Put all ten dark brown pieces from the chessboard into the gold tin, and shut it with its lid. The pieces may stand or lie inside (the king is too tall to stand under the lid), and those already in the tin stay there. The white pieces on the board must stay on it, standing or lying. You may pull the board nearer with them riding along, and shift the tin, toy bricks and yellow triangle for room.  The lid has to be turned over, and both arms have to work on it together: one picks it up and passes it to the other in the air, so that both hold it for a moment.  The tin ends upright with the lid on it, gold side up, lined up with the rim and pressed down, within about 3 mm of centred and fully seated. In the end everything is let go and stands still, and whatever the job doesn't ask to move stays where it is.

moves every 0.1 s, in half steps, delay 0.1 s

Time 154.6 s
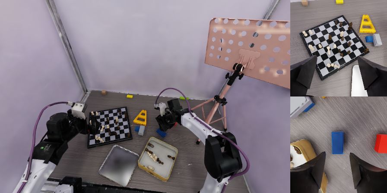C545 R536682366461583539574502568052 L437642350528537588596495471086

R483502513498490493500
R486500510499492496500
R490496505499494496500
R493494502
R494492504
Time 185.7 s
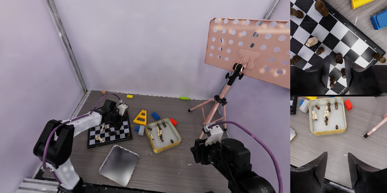C545 R562638313479552583597500525045 L463689375535582545578501437030

L498518493496498501500
L500504500
hold
hold
hold
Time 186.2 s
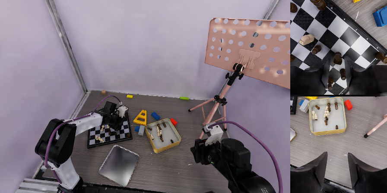C545 R562638313479552583597500525045 L463693374534583543578500438030

hold
hold
L498498499500500500477
L500498500500500500477
L500498500500500500484
L500498500500500500493
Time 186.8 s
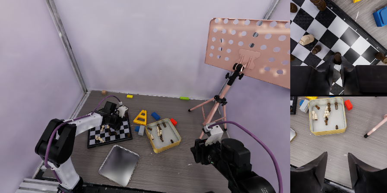C545 R562638313479552583597500525045 L463693374534583543578500438015

L500498500500500500493
L500498500500500500493
L500480500
L500460500
L503418499
L509376499
L537372499503506499490
L563392491503512499490
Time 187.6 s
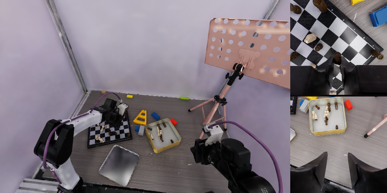C545 R562638313479552583597500525045 L463688374534584542578499438015

L577432477497516501490
L553472472492510504490
L553490479492508504490
L558502487492508504490
L576504490494512504490
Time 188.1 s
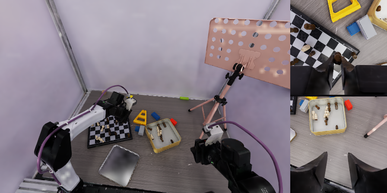C545 R562638313479552583597500525045 L477673372539582542572500431015

L569500491497512503490
L569496491497512501490
L569494491497510501490
L584492492499512502490
L571496492499512502490
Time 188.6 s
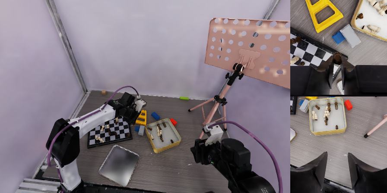C545 R562638313479552583597500525045 L491673370542583537566500425015

L569498485497512501490
L565500485497512503490
L580496485497514501490
L569498485499512502490
L568500478497514503490
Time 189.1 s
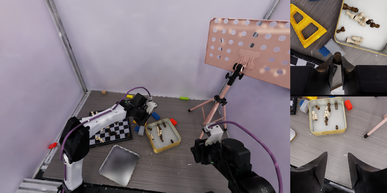C545 R562638313479552583597500525045 L505673368545583533559500419015

L566500477497514503490
L578496478499516504490
L565500479499512502490
L564502470497514503490
L562504470497514503490
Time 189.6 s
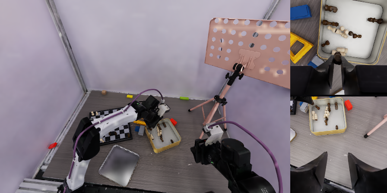C545 R562638313479552583597500525045 L521672363549582528550500413015

L575500470499516504490
L563502474499514504490
L558520470497514503490
L551538472496514505490
L556548474499516504490
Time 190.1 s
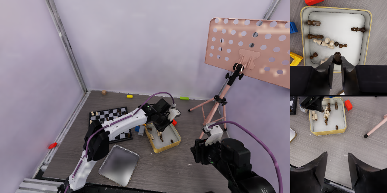C545 R562638313479552583597500525045 L535673357551583523541500409015

L548562479499512504490
L531562484499510502490
L518554498501506498490
L510548508
L509542510
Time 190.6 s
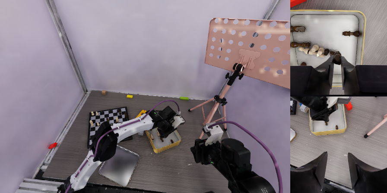C545 R562638313479552583597500525045 L540684353549585519536499407015

L511532510504502495490
L511528510
L508528507
L508526507
L506530507
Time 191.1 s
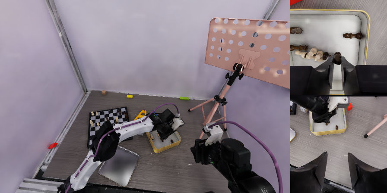C545 R562638313479552583597500525045 L541689353551584519536500407015

L504530506
L504530506
L502526505
L502520505
L502516505
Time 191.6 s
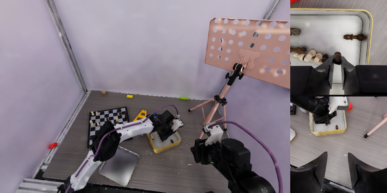C545 R562638313479552583597500525045 L541691354551584520536500407015

L502516505
L501516504
L501514503
L499510502
hold
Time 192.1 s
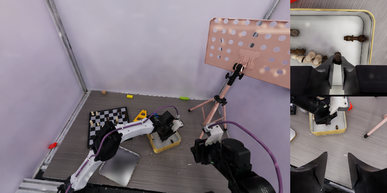C545 R562638313479552583597500525045 L541693354551584520536500407015

hold
hold
hold
L501498498498502499514
L500498500498502499510
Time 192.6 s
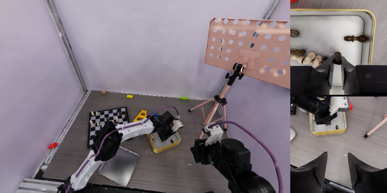C545 R562638313479552583597500525045 L541694354551584520535501406015

L501498498498502499508
hold
hold
hold
L500480500
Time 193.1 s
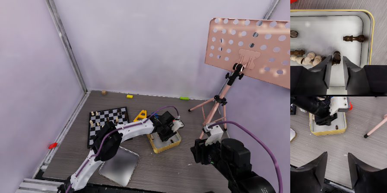C545 R562638313479552583597500525045 L542693354552584519534500406024

L500462500
L497420501
L496384505
L474388518504494495508
L447408529505490493508
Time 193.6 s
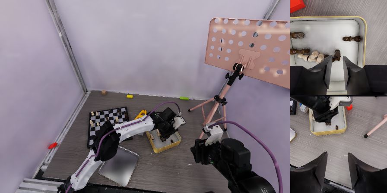C545 R562638313479552583597500525045 L543684355553582519534500406025

L421438535504488495506
L409444552508484490500
L416440561513484481500
L423442564518484475500
L454442551518490475500
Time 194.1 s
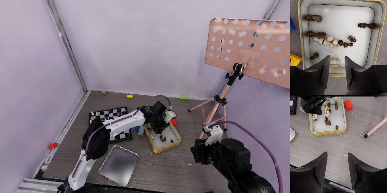C545 R562638313479552583597500525045 L530681360551583522541500409031

L459444553520490473500
L457446554521490472500
L441452557521488472500
L451446552520490475500
L451442557522488474500
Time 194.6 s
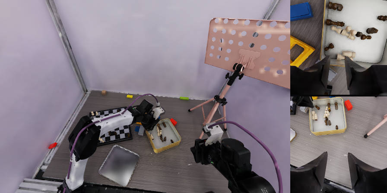C545 R562638313479552583597500525045 L518682367555578529548499412031

L451442552524490475500
L433452548522490474500
L446450542521490478500
L445448546523490477500
L446448544524490475500
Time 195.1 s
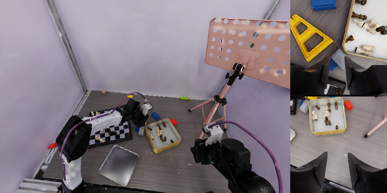C545 R562638313479552583597500525045 L504682375558572538555499417031

L431454543524490475500
L445452540521490478500
L442450543523490479500
L445450540525492477500
L429458536523492477500
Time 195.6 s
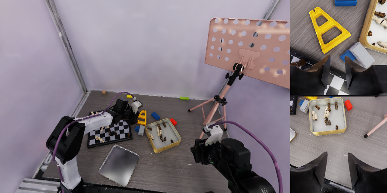C545 R562638313479552583597500525045 L491683381561563547562499421031

L441456534522492480500
L447452534523492483500
L462450529523496483500
L459452523521496484500
L459454523520496486500
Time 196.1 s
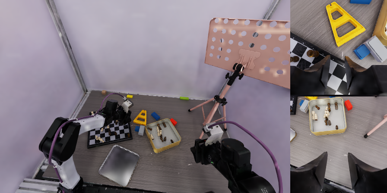C545 R562638313479552583597500525045 L479684385563557554566498425031

L464456523519494488500
L475456516519498490500
L482456515517498489500
L483456513516498491500
L480458514516498491500
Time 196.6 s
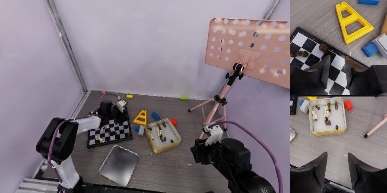C545 R562638313479552583597500525045 L473684387563552557568497427031

L479460511514498490500
L479460511514498490500
L483460511514498492500
L491460507513498494500
L496460505512498496500
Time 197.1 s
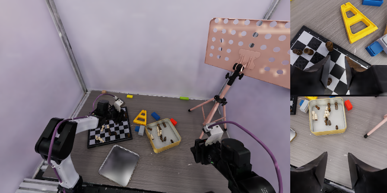C545 R562638313479552583597500525045 L470683389564550559569497428031

L498462506512498496500
L498462506512498496500
L496462505512498496500
L496466505510498495500
L498474506508498496500
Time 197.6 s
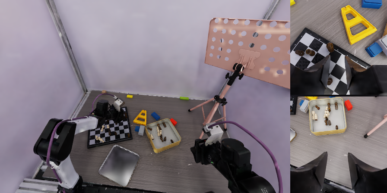C545 R562638313479552583597500525045 L470681389564547561569498428031

L497490503
L498504499
L499510497
L498508499
L500506500
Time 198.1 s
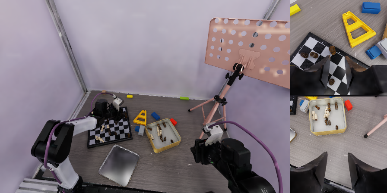C545 R562638313479552583597500525045 L470678390564544563570500428031

L500506500
L500506500
L500506500
L500506500
L500504500
L500504500
L500506500
L500504500
L500504500
L500504500
L500504500
L500504500
L500504500
L500512506
L502520513
L505532527
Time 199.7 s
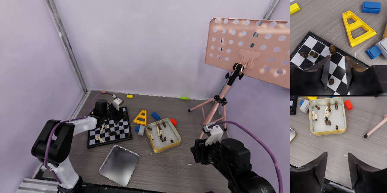C545 R562638313479552583597500525045 L470679390564545562570499428031

L508530537
L511514540507502498500
L513500539511502498500
L517490536513502498500
L519488535514502497500
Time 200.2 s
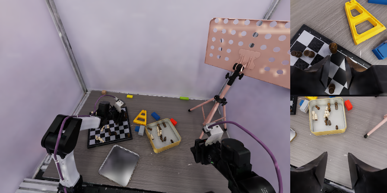C545 R562638313479552583597500525045 L470689392563549560570496429031

L519490530511502498500
L520490527511502498500
L518484521510502497500
L520482522511500498500
L519484524510500497500
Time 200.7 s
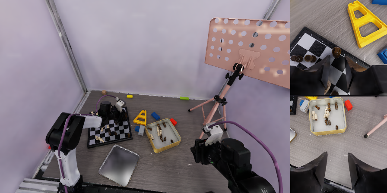C545 R562638313479552583597500525045 L471691395564548560570497429031

L521488525509500499500
L518488521509500499500
L515484516509500499500
L515480512509500499500
L515480512509500499500
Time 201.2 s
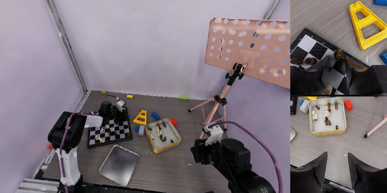C545 R562638313479552583597500525045 L471693397564548561570497429031

L515480512509500499500
L515480512509500499500
L513482511508500501500
L509486510506500500500
L504490508
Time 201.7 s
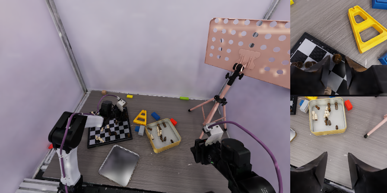C545 R562638313479552583597500525045 L473691398564546562570498428031

L499496504
hold
hold
hold
L498500499500500500477
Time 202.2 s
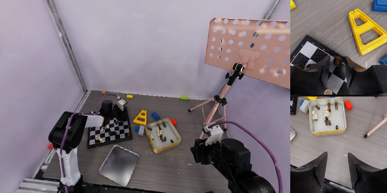C545 R562638313479552583597500525045 L473690398564545562570500429031

L498502499500500500477
L498500499500500500483
L498502499500500500494
L498502499500500500494
L498502499500500500494
L498484499
L498466499
L501428498
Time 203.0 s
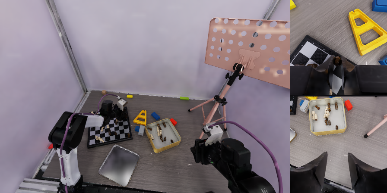C545 R562638313479552583597500525045 L473690398564545562570499429015

L503390497
L536372488491498497490
L568374476481496493490
L591424461469494491490
L597480446458494493490
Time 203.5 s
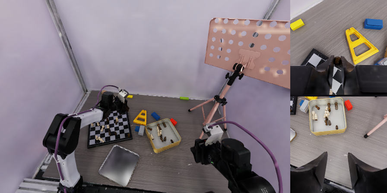C545 R562638313479552583597500525045 L480671401565543563570498429015

L582514445451490495490
L575520453453488495490
L576522460455486494490
L579530459455486494490
L581530453453488495490
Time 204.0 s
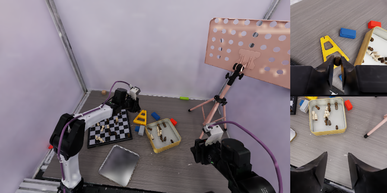C545 R562638313479552583597500525045 L499667393567550555571481432015

L580526455455488494490
L579520452455488494490
L576520449455488494490
L578520445455488494490
L576520445455488494490
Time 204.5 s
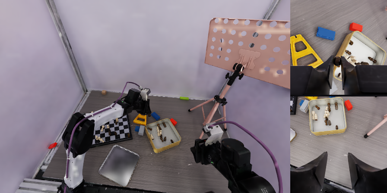C545 R562638313479552583597500525045 L516668387568557546571463440015

L575522440455488496490
L573520440455488496490
L570520436456488497490
L568522436456488497490
L568524436456488497490
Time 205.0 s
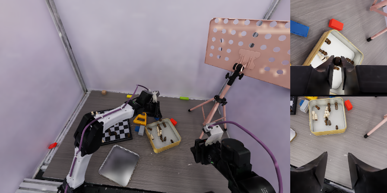C545 R562638313479552583597500525045 L532668377570561537571447453015

L570524438456488497490
L556550446462490499490
L543574452468490499490
L530590460472492500490
L518594475480494501490
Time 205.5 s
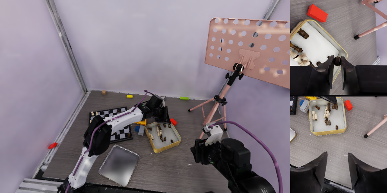C545 R562638313479552583597500525045 L545673368571564528570437467015

L509588486487496502490
L503576491493498502490
L503560492
L503550492
L503542492
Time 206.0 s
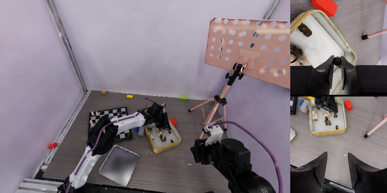C545 R562638313479552583597500525045 L546686366570566526571435473015

L499542491
L500542489
L498544489
L498546489
L496546488494500504490
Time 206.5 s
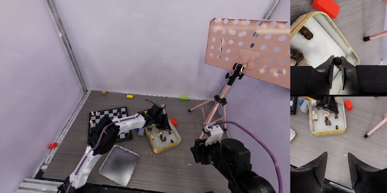C545 R562638313479552583597500525045 L547689367571565527570434472015

L496540488494500504490
L494534487494500504490
L494528487
L494526487
L494526487
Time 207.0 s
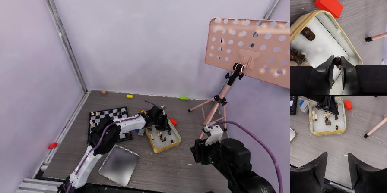C545 R562638313479552583597500525045 L547691367571565527570434472015

L494526487
L496524488
L499516491
L500508494
L499502496
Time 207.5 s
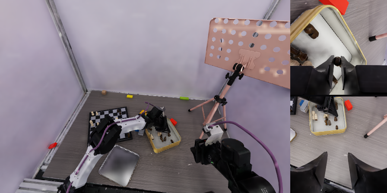C545 R562638313479552583597500525045 L546694366570567525571435474015

hold
hold
hold
hold
L500498500501500498514
L500498500501500498512
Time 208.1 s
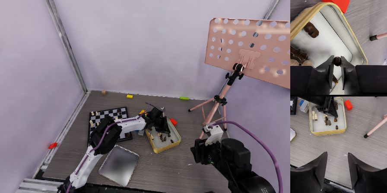C545 R562638313479552583597500525045 L546694365570567525572435474015

L500496500501500498510
L502492501
L503490503
L503490503
L504492501
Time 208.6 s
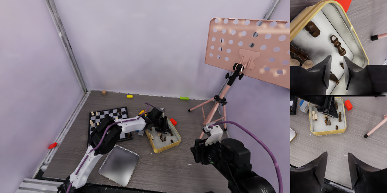C545 R562638313479552583597500525045 L546695365570567525572435474026

L502492501
L502474501
L502456501
L498412499502502501500
L494370500
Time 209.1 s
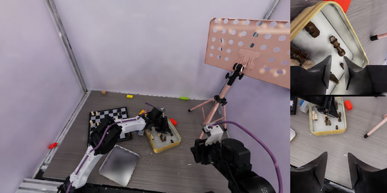C545 R562638313479552583597500525045 L546695365570567525572435474026

L467362496511508506500
L438374490517514511500
L414406485519518518500
L401452481521520525500
L386494486519520530500
